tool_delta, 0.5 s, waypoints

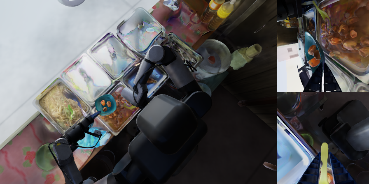R 63 976 81, 35 93 -5, 11 -9 -99, 21. L -259 878 18, 56 55 62, -37 84 -40, 3. Camera 1049, 0 98 17, 100 0 0

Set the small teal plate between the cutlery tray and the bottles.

R491493439481494557501 L500500500500500500497
